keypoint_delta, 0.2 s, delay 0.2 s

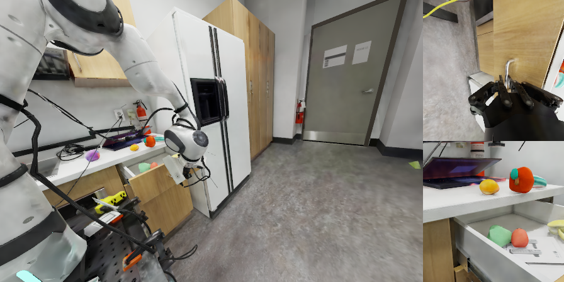R -229 364 622, -51 70 50, -51 -71 48, 18. Camera 449, -4 30 95, 99 13 0

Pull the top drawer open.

R503499489505509492493493503
